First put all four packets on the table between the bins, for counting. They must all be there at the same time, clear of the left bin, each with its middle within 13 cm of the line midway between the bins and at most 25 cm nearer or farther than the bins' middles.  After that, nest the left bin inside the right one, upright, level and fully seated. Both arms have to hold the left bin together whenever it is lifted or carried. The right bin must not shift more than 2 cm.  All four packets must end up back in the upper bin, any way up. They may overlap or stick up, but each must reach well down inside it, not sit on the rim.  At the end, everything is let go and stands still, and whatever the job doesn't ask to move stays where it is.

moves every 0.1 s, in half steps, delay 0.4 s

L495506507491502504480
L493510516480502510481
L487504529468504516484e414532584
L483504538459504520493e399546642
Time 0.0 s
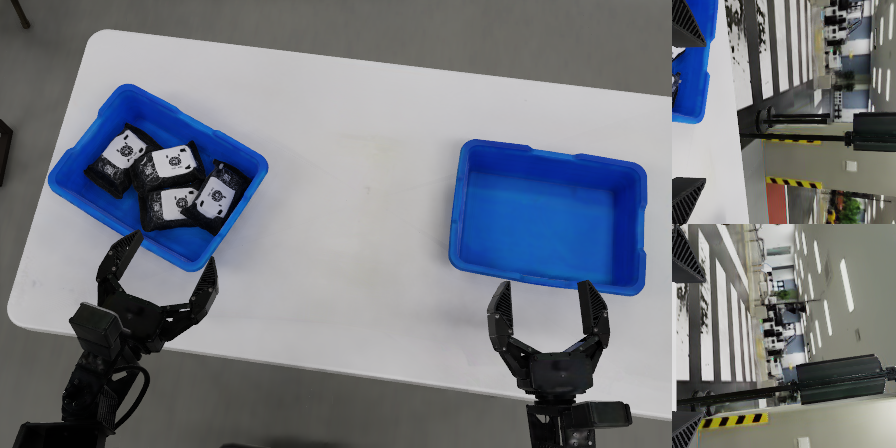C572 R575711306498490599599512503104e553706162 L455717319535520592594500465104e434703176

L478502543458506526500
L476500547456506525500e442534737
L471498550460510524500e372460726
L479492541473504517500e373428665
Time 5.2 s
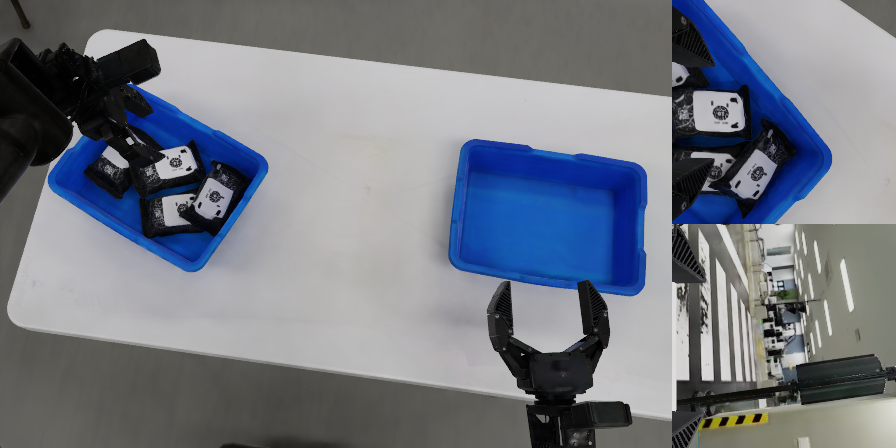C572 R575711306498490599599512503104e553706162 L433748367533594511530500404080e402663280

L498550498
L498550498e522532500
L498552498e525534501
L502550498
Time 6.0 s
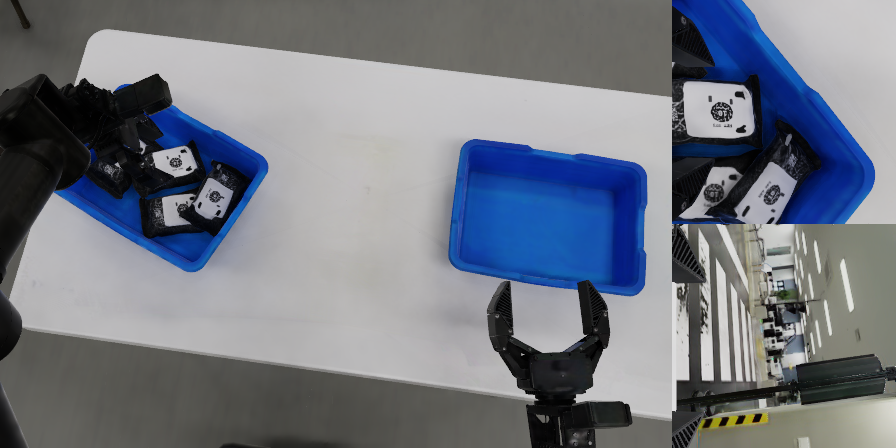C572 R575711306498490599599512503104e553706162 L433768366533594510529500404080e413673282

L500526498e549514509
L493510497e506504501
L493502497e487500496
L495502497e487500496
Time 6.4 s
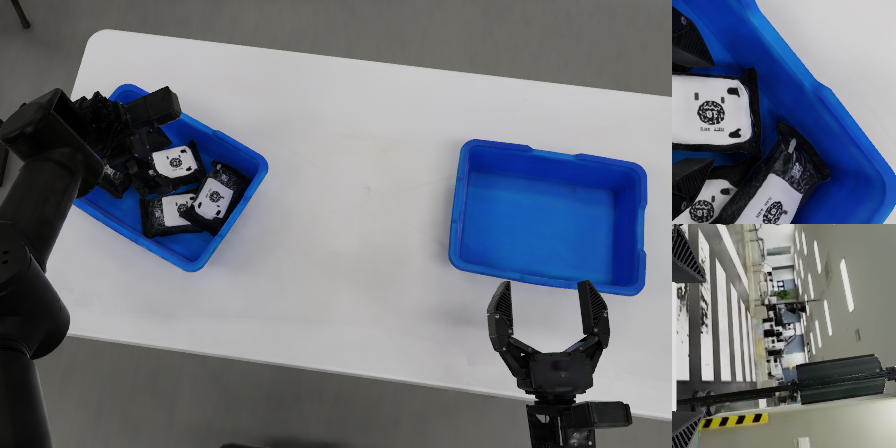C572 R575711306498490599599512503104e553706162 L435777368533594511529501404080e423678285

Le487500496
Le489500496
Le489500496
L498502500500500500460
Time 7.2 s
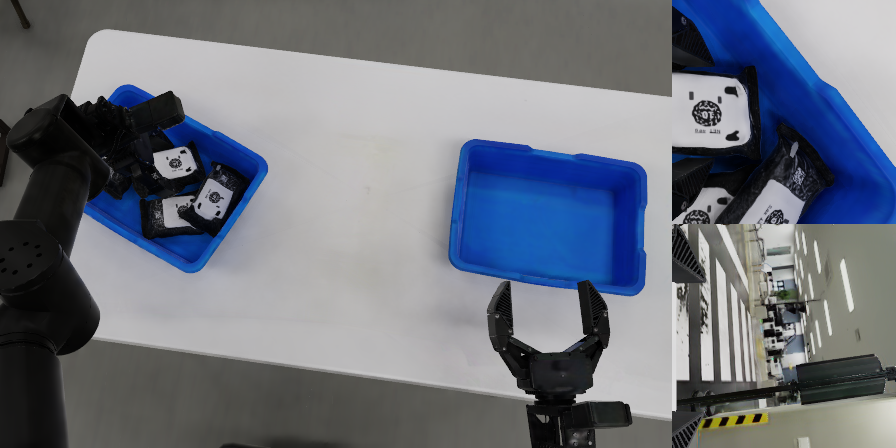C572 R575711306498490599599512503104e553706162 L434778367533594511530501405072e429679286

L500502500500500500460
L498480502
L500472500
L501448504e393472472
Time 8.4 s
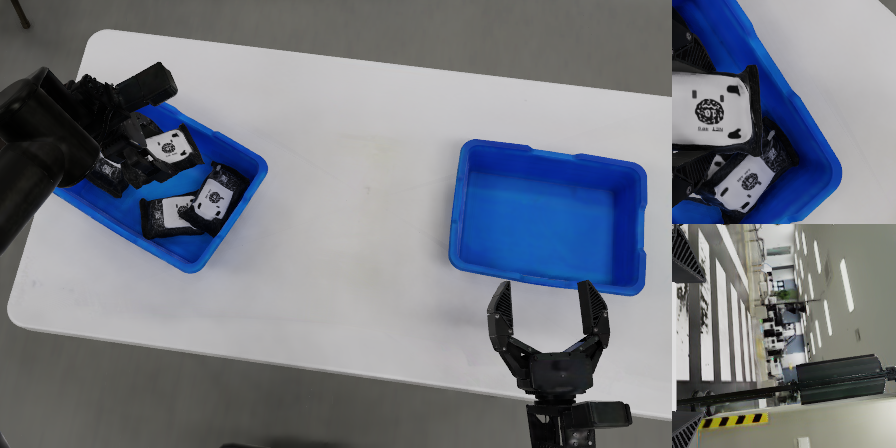C572 R575711306498490599599512503104e553706162 L438754363529594515546500411064e403669278

L505492505
L505492505
L503494504
L502496502
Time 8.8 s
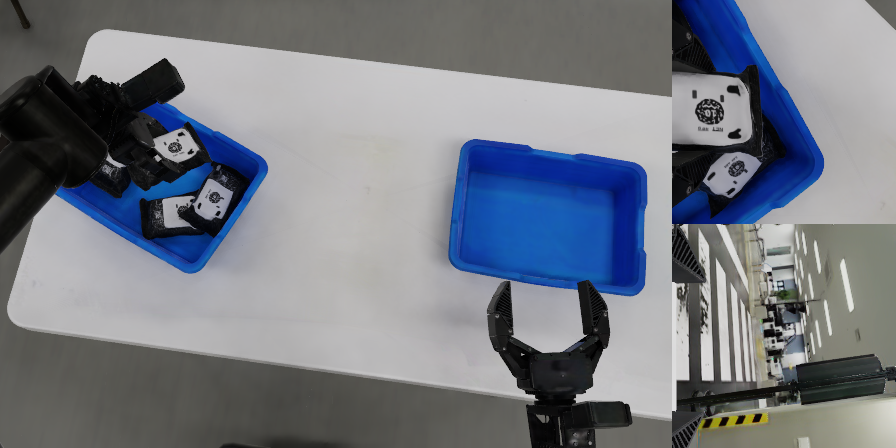C572 R575711306498490599599512503104e553706162 L440753363530594515546500411063e401668277

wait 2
L527498493502490500490
L552498484500478500490
L594500468500466500490
L621500461500456500490
L637498451499456496490
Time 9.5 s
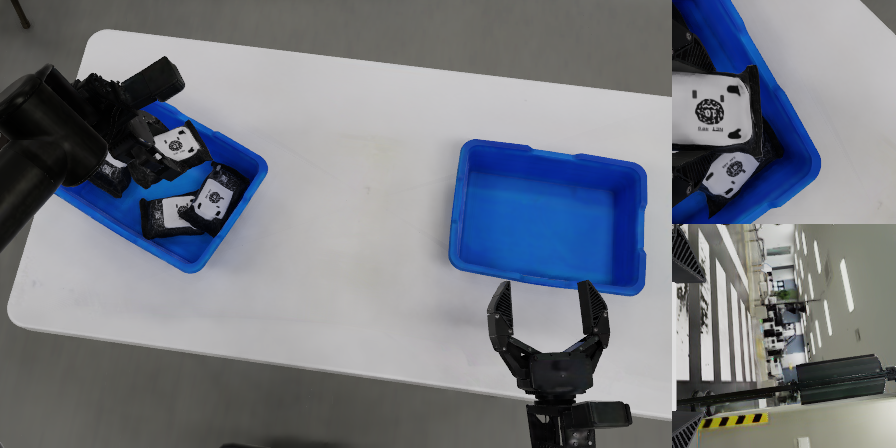C572 R575711306498490599599512503104e553706162 L441752363530594517550501413063e402669277

L634496454499452496490
L633498450499450494490
L637498449498442498490e631590481
L663502436496432499490e650600465
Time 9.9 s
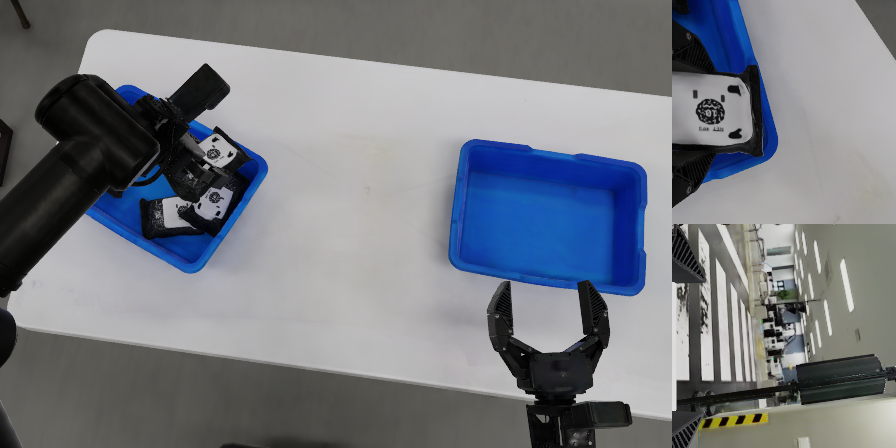C572 R575711306498490599599512503104e553706162 L463751357521594526573503432063e410677278

L683506422494422499490e659604449
L672548420492422500490e649598439
L654590413486426501490e634584434
L599632422482452501490e586556447
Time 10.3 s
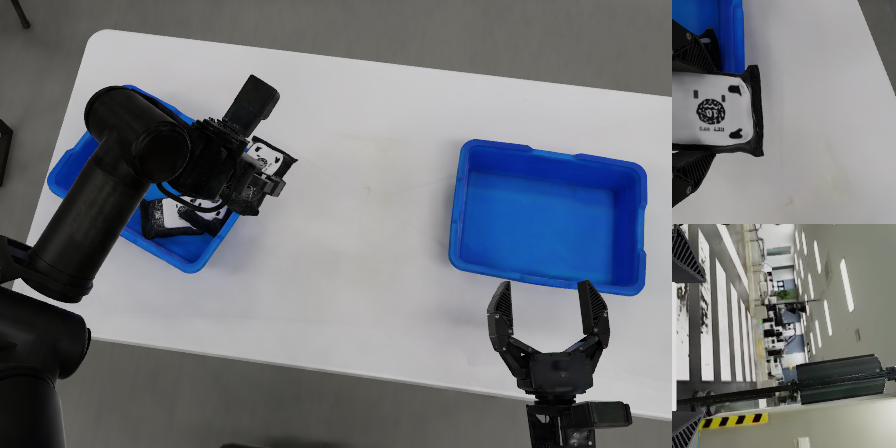C572 R575711306498490599599512503104e553706162 L484751353517592535588502452063e429692276

L538640454488492500490
L482590503
L493556495
L497526496
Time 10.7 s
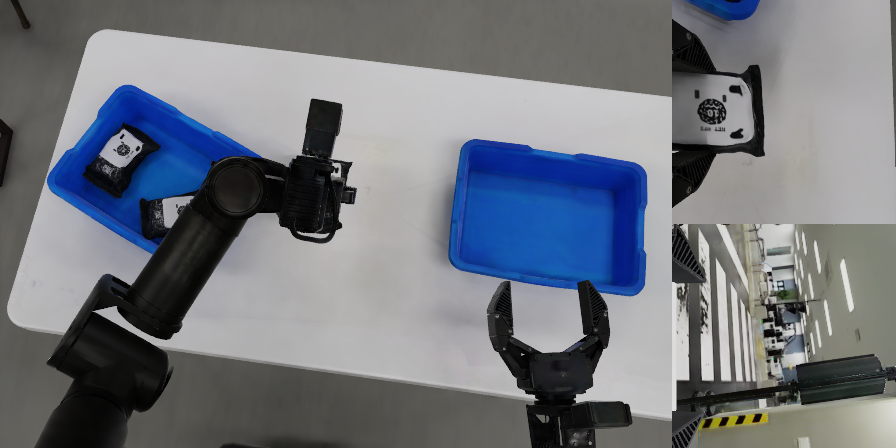C572 R575711306498490599599512503104e553706162 L509765342507594534599498484063e443701270

L497510496e493496503
Le491496504
L496502501
L498502498
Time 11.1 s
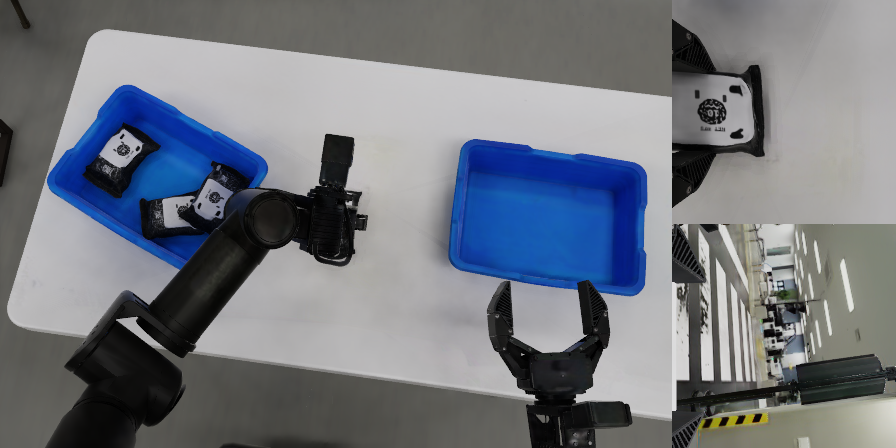C572 R575711306498490599599512503104e553706162 L506778343505594534599500486063e446703268

L498502498
L498502498
hold
hold
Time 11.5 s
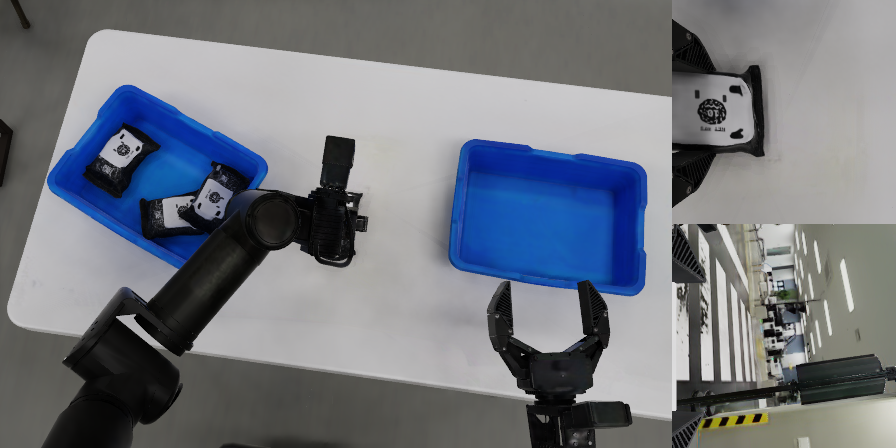C572 R575711306498490599599512503104e553706162 L507778343505594534599500486063e445703269

L498502498500500500518
L498502498500500500518
L500502500500500500515
L502500500500500500507
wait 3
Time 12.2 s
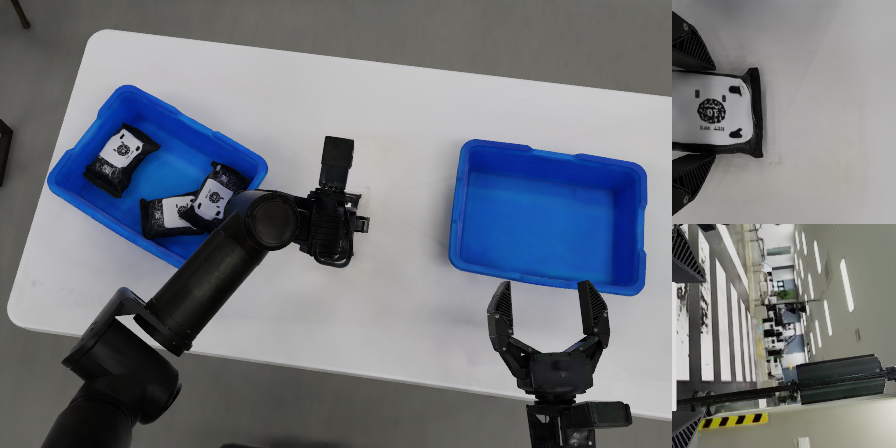C572 R575711306498490599599512503104e553706162 L506778343504594534599501486079e445703269

hold
L502474498
L501448496
L497410496
L491386494
L451398507503504504500e447478520
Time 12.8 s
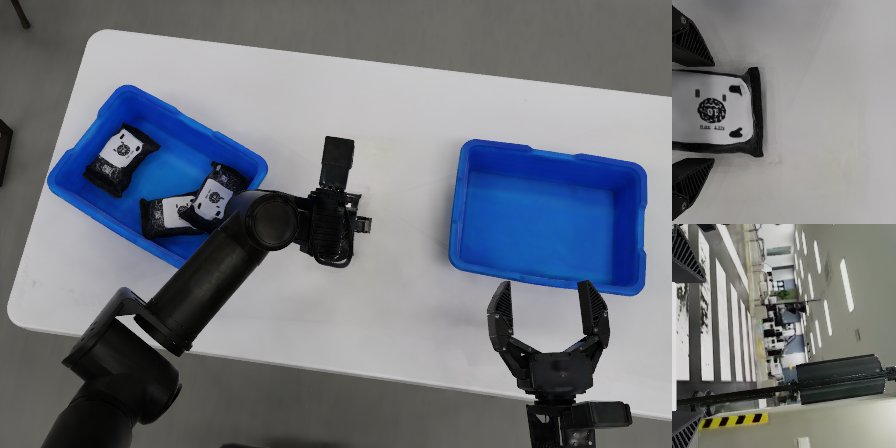C572 R575711306498490599599512503104e553706162 L506776342504594534599501486080e445703269

L414424519503510506500e420464530
L378462534505512513500
L379490536505514513500
L374506534502514512500
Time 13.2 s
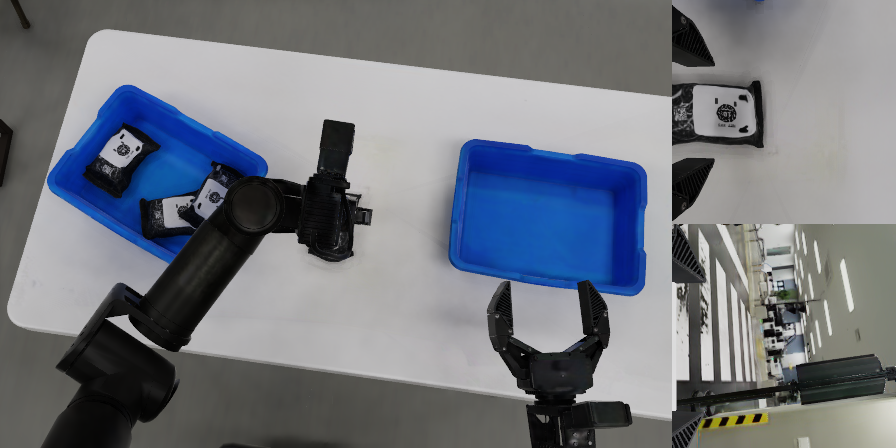C572 R575711306498490599599512503104e553706162 L504757340505594533599501484080e440701270

L368508535502512512500e416450510
L368506534503512514500e418446508
L368506534503514516500
L373508530503514514500
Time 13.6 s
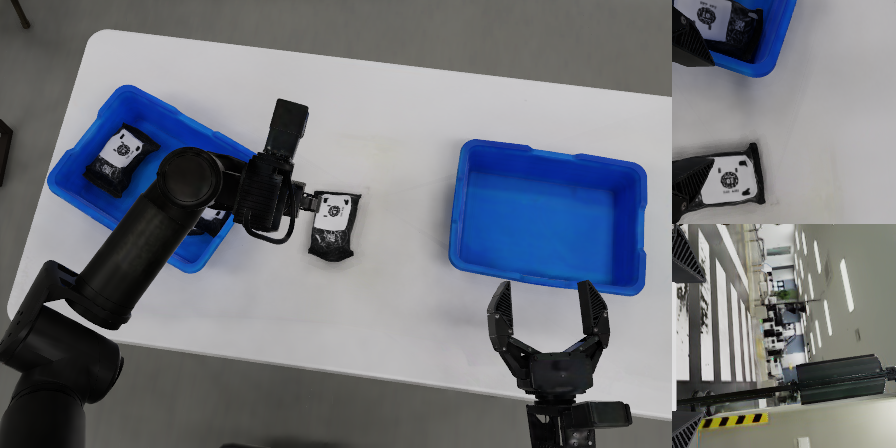C572 R575711306498490599599512503104e553706162 L476754347500594535596510473080e423692274

L370508531503512514500
L372506531503514514500
L373506530503514514500e446442494
L373506530503514514500e452444493
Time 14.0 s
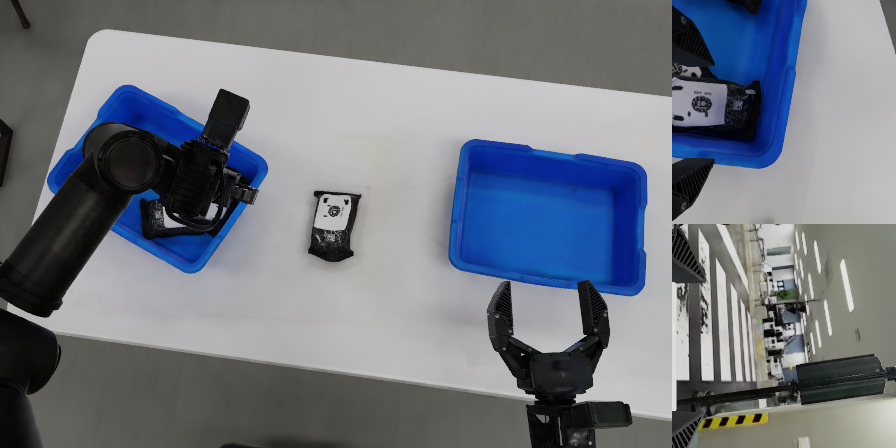C572 R575711306498490599599512503104e553706162 L452756353496593536592518465080e410684274

L373508528501514514500
L400508521500510512500
L423504515502506510500
L463502507
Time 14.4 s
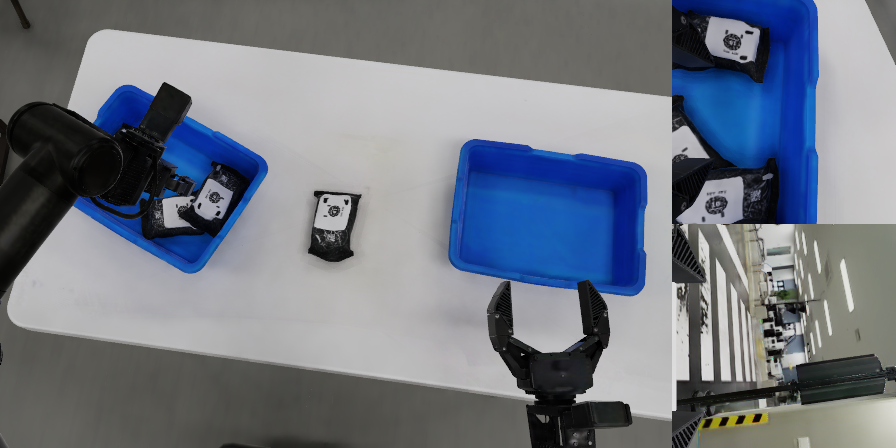C572 R575711306498490599599512503104e553706162 L427758360492592539586526456080e400675272

L482500501
hold
hold
L496520511
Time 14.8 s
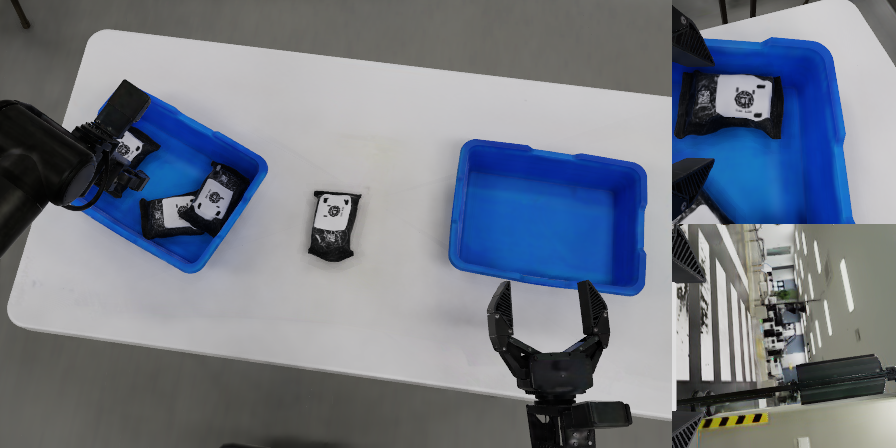C572 R575711306498490599599512503104e553706162 L411759363488591540582532452080e396670271

L492544520500500502500
L488570525499500504500
L487582529501500504500
L491564518498498500500
L493544505493498497500
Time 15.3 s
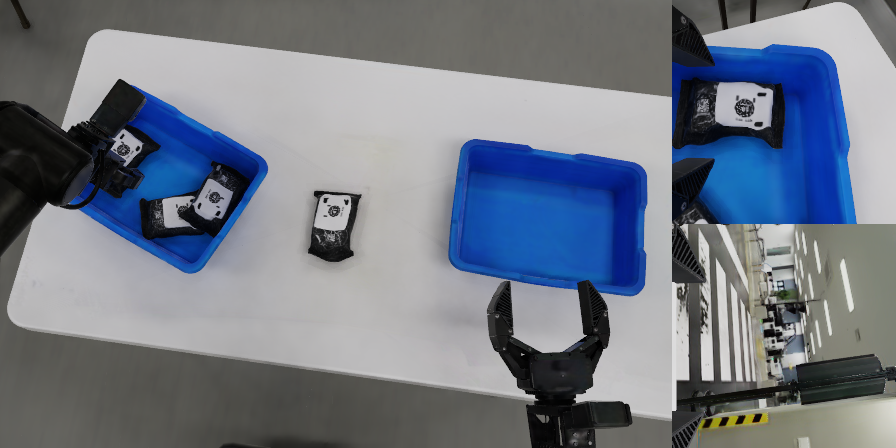C572 R575711306498490599599512503104e553706162 L410763366488591540581532452080e398672272

L500522502492498491500
L507512497491500487500
L513506493491500485500
L515506491491500485500
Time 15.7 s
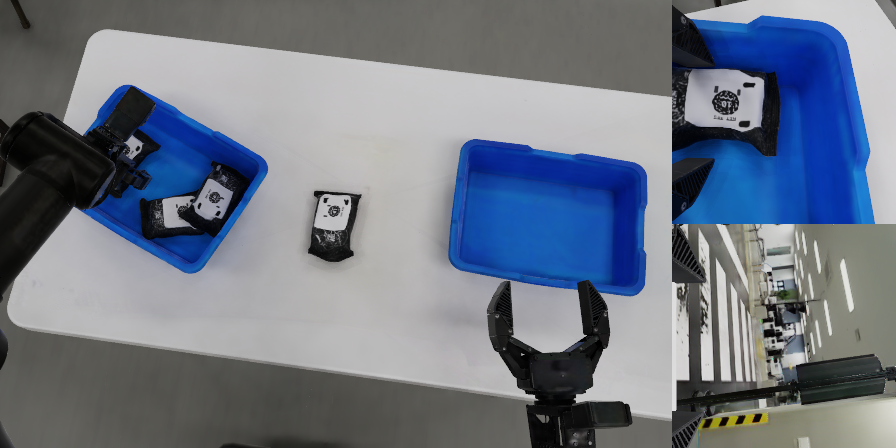C572 R575711306498490599599512503104e553706162 L409776370488591539581532451080e405676276

L516506489491500483500
L518506486489500484500
L514508489489500486500
L511512494489500486500
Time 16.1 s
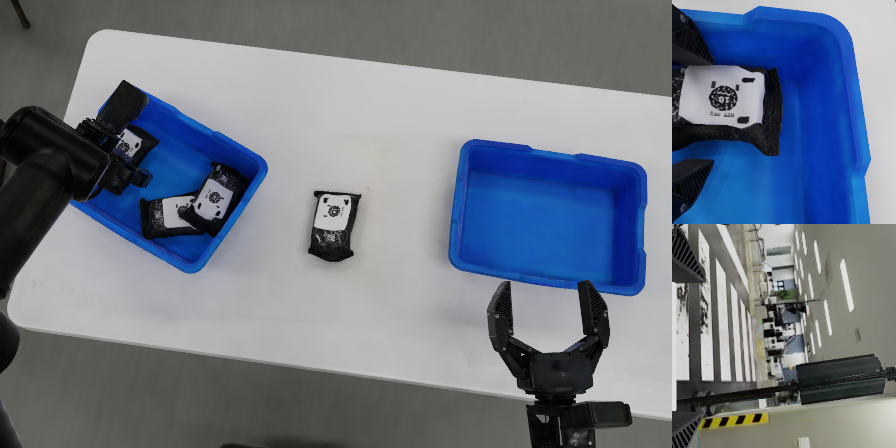C572 R575711306498490599599512503104e553706162 L411776370497594535584521450082e408676278

L507512493492500491500
L503510493
L503508493
L502508491
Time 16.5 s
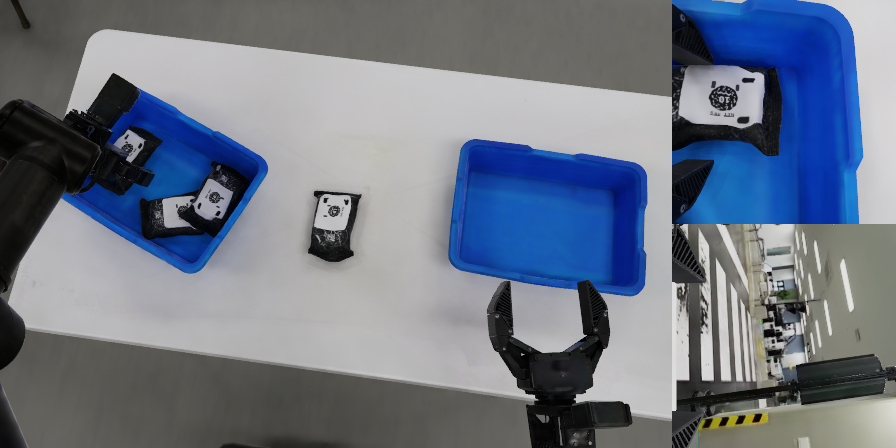C572 R575711306498490599599512503104e553706162 L413777370507596528586508449082e410675280

L502508491
L502508491
L502508491
L502508491
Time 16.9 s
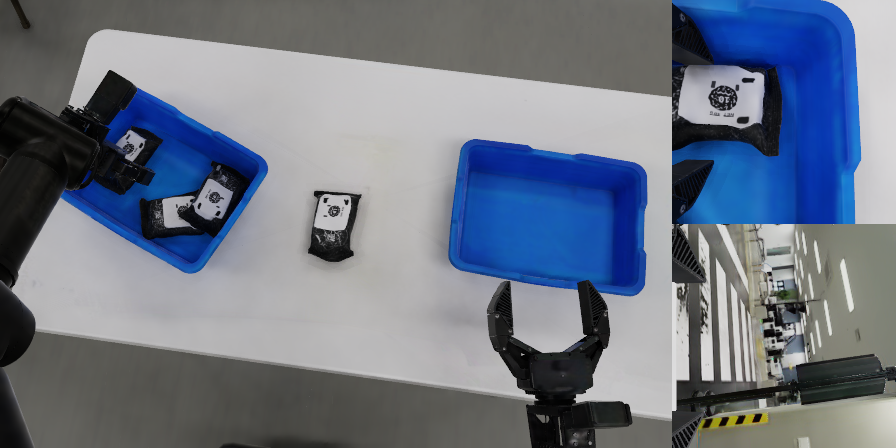C572 R575711306498490599599512503104e553706162 L413777370508596528586507449082e412675281

L502478491
L502450491
L503438514516500507460
L504442534529500515460
L501478528518500509460
L493504528504502501466
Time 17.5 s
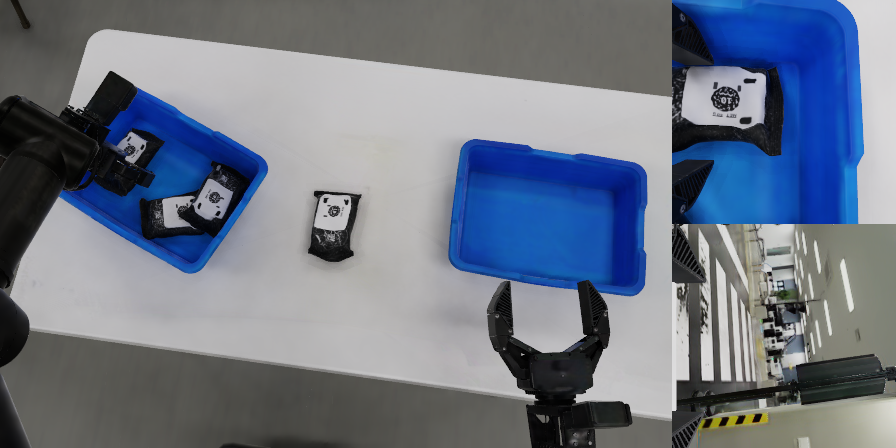C572 R575711306498490599599512503104e553706162 L413773367508596526586506449082e409674280

L486518521500500500478
L489520514500498502487
L502518491500500500495
L514510475
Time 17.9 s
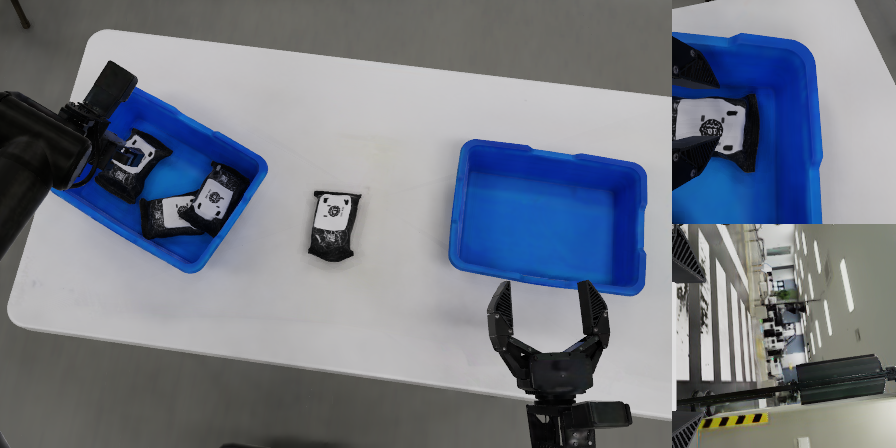C572 R575711306498490599599512503104e553706162 L413767374502592538585518451034e404672277

L519506460
L524502455
L517480462493502493540
L511458471489502486540
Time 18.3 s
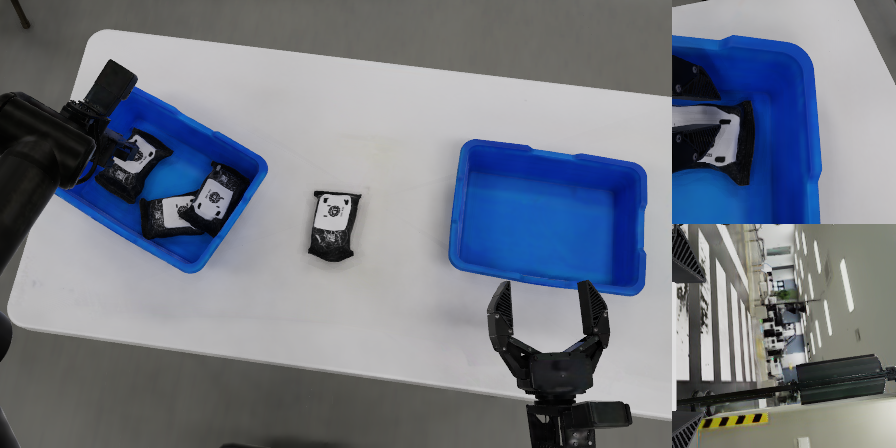C572 R575711306498490599599512503104e553706162 L413769375502592540585519451021e405673278

L503460483491502483540
L504474487492502481540
L501488484491502483533
L495488485489502484521e498498498
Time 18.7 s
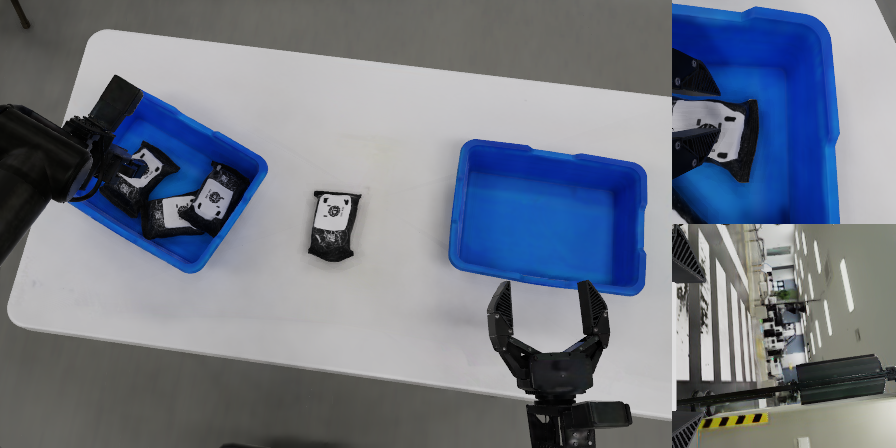C572 R575711306498490599599512503104e553706162 L416766366507594535586512450049e400672274

L497488486491502483509
L501490484491500483500
L498498488495500493500
L494498499
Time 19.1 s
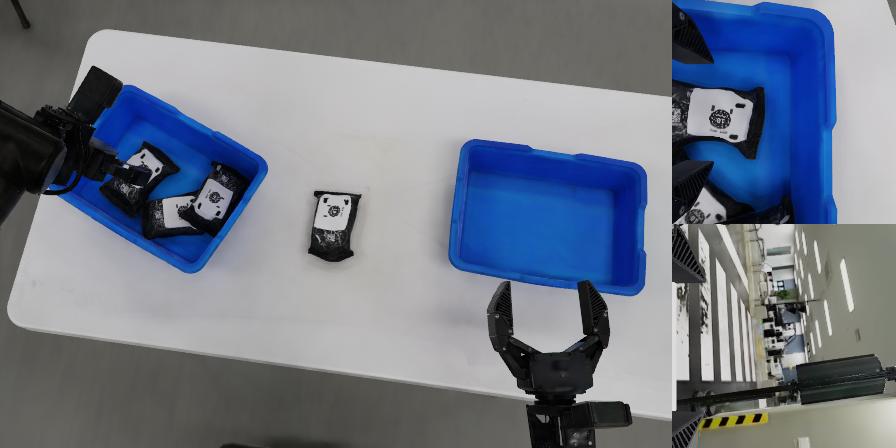C572 R575711306498490599599512503104e553706162 L417762363520594527585497447091e397669273

hold
hold
hold
hold
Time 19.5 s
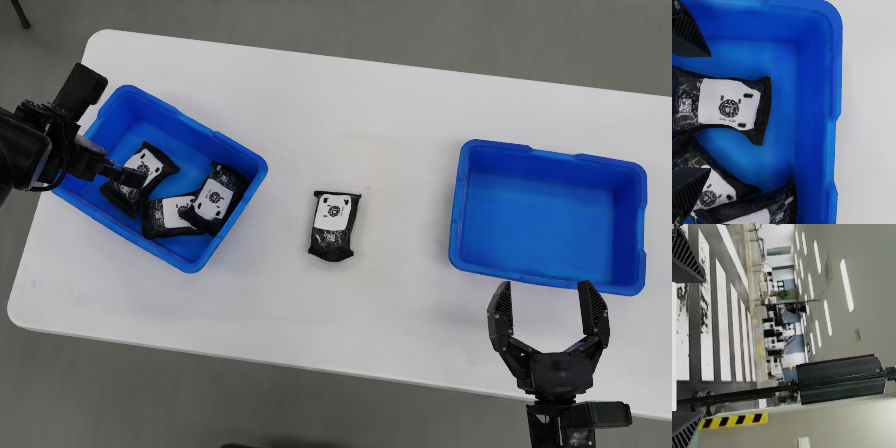C572 R575711306498490599599512503104e553706162 L418761361527593524584490447092e397669273

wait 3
L492496502500508500500
L484492501500518498500
L492528510500518500500
L506564519498514502500
L520574510496508501500
L511562506
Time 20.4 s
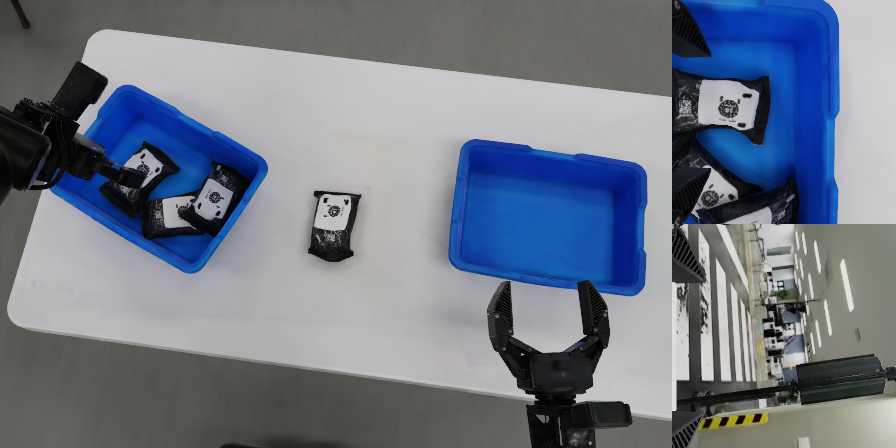C572 R575711306498490599599512503104e553706162 L417760361529593522580489441092e399669274

L502550502
L506546497
L504526497
L499512494
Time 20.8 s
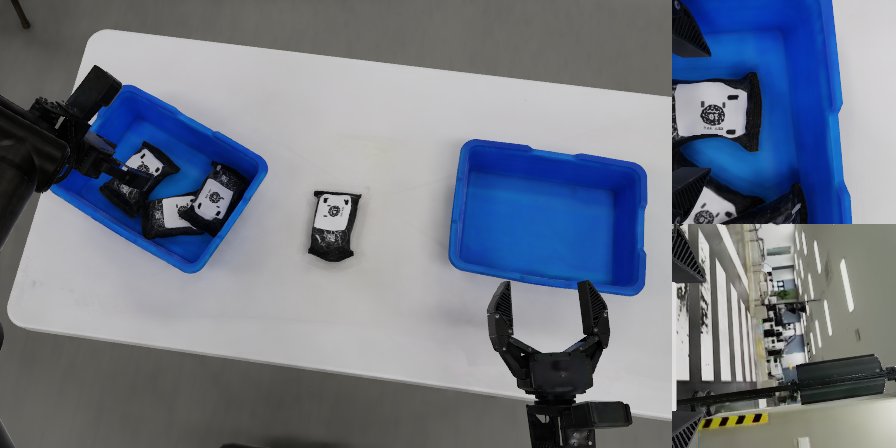C572 R575711306498490599599512503104e553706162 L419772366530593521577490437092e408674279

L499506496
L499504496
L501504496
L501504496
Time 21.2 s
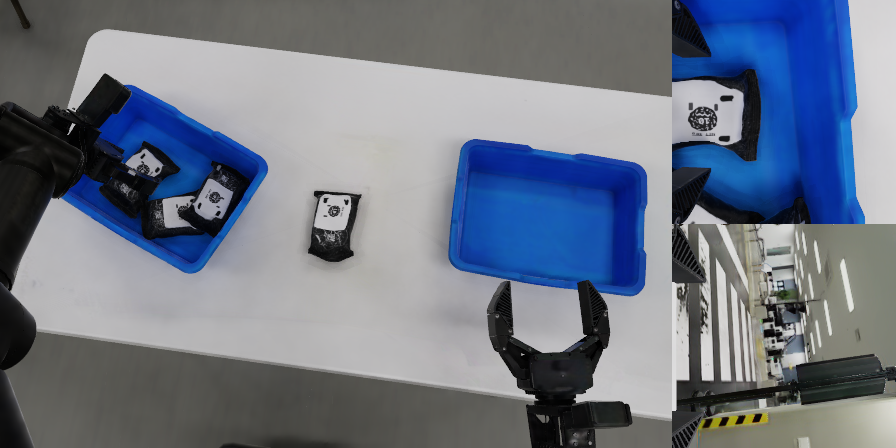C572 R575711306498490599599512503104e553706162 L420776366529593520577489437092e412676281

L501504496
L502502498
hold
hold
hold
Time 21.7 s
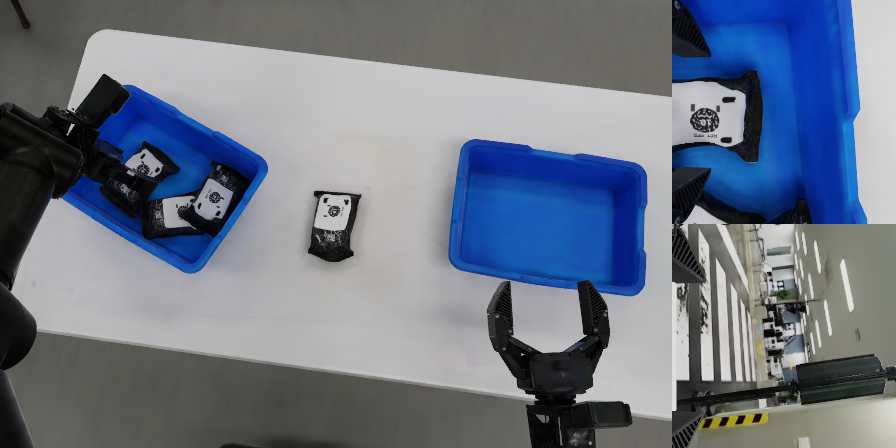C572 R575711306498490599599512503104e553706162 L419777365529594520577489437092e412676281

L500500500500500500460
L500500500500500500460
L500500500500500500460
L500500500500500500460
L500504498500500500460
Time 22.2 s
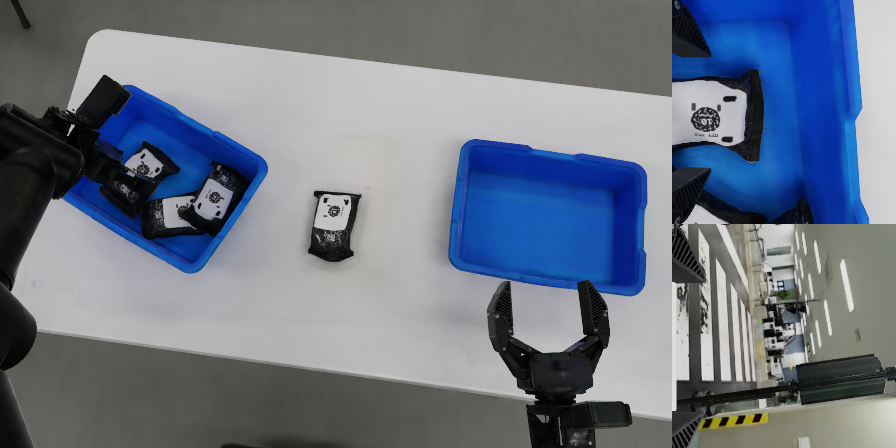C572 R575711306498490599599512503104e553706162 L419777365529594520577489437087e412676281

L500504498500500500460
L500502498500500500460
L500470498
L500438498
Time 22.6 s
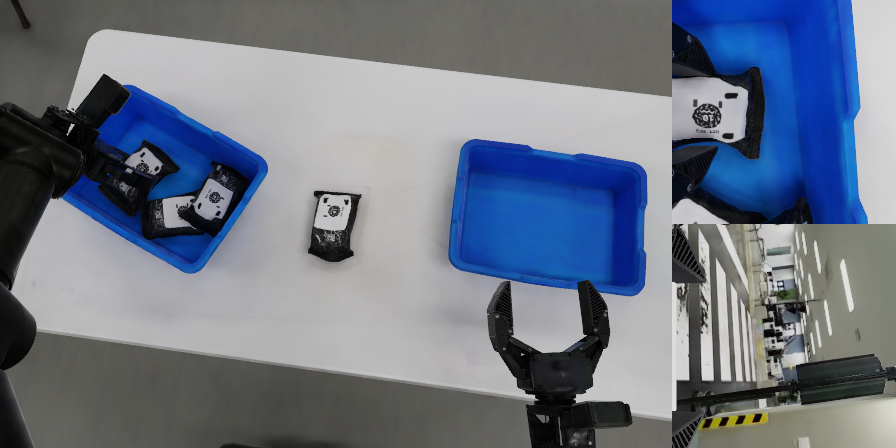C572 R575711306498490599599512503104e553706162 L419777365530593520577489437060e412676280

L510394500507488505490
L526368499510476510490
L541394492512476510490
L543432492512476508490
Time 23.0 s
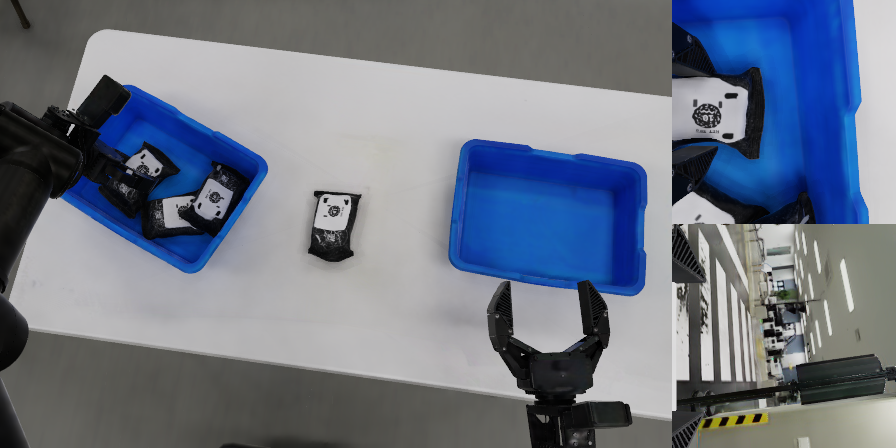C572 R575711306498490599599512503104e553706162 L419772363529594518577489437060e407673278

L522472488505486503490
L508488498
L494496503
L496496503
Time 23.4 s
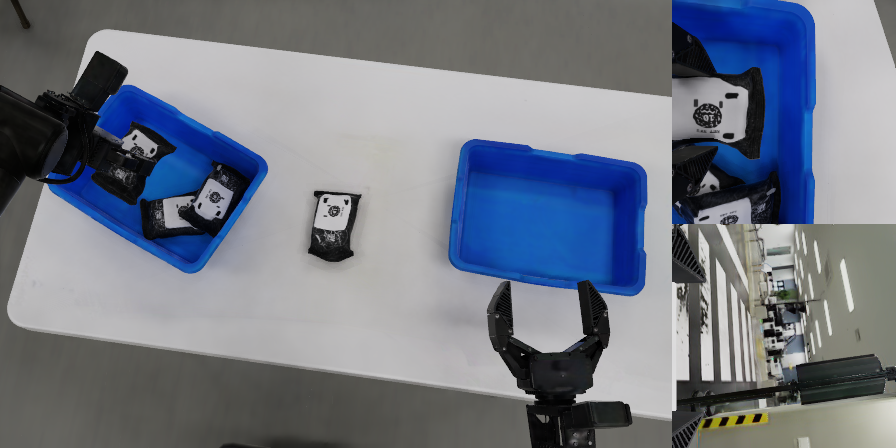C572 R575711306498490599599512503104e553706162 L425753362516594529588500453060e397668273

L496496503
L496496503
L498496502
hold
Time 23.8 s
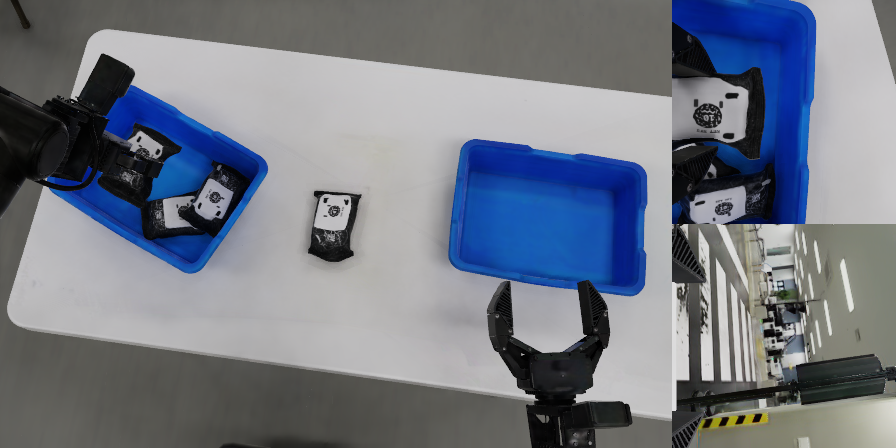C572 R575711306498490599599512503104e553706162 L426752361516594530589500454060e396669272

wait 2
L526498495
L551498488500496500490
L595502478500494498490
L621502473500490498490
L637500470500490498490
L634500468500490498490
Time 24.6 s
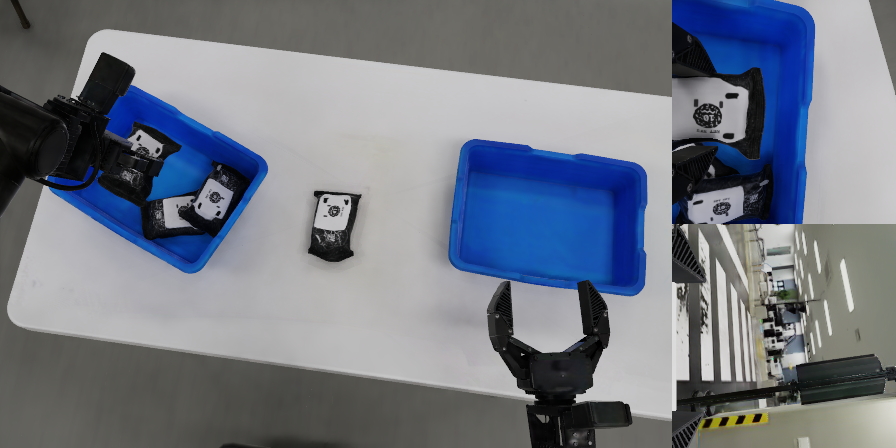C572 R575711306498490599599512503104e553706162 L430751361515594531590501456060e398672273

L632502468497490496490e555540512
L632502466497490496490e553530512
L627502470500492500490
L634502466500492498490
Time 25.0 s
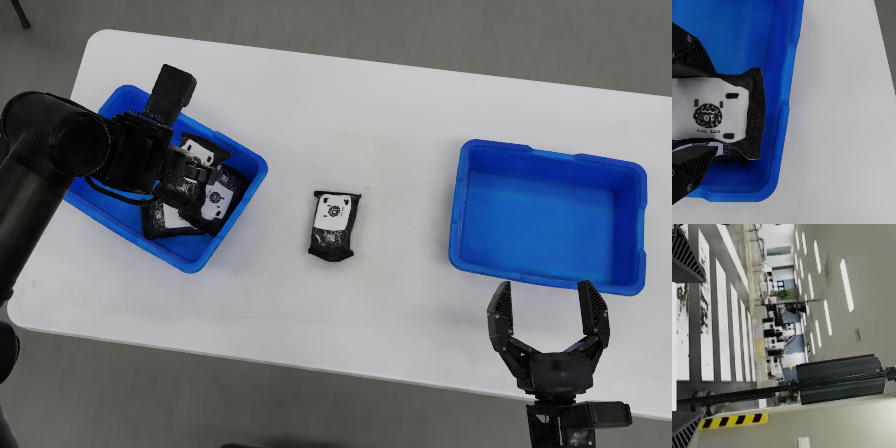C572 R575711306498490599599512503104e553706162 L458751354511594533593501464060e409682275

L634506464498490498490
L634504464498490498490
L634504464498492498490
L630504465498492500490
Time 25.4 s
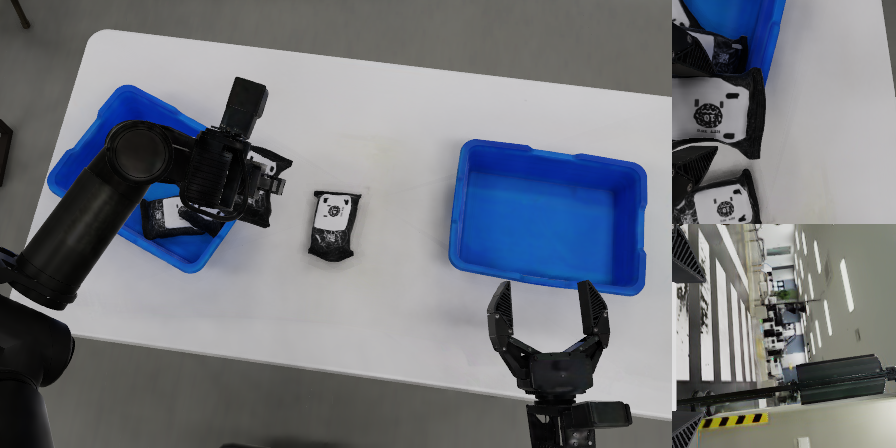C572 R575711306498490599599512503104e553706162 L481750350509594534596501471060e421688277

L630508465498490500490
L630510467500490500490e585492510
L607544475500492500490e569486509
L587576485500496502490
